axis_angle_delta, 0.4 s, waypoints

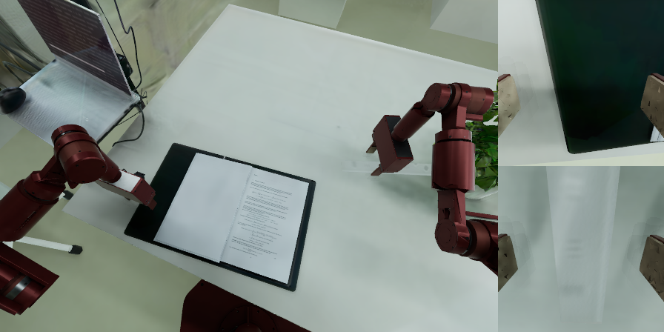R 545 -396 34, 0 0 -100, -100 4 0, 74. L 411 311 41, -6 -7 -100, -37 -92 9, 74. Base. Head 0 62. Camera 179 0 690, 47 0 -88, 0 -100 0

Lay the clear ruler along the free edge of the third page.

right position: -0.1 0.0 -2.2; rotation: 0.22 0.82 -0.53 0.1
left position: 0.0 0.0 0.0; rotation: -0.26 0.21 -0.94 0.1
base: 0.0 0.0 0.0
